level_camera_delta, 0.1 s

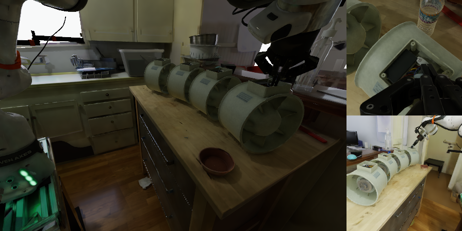R 297 85 407, 34 79 51, 80 4 -60, 5. Camera 321, 1 45 89, 100 -3 0

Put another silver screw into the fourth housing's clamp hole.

R504500498509499512495
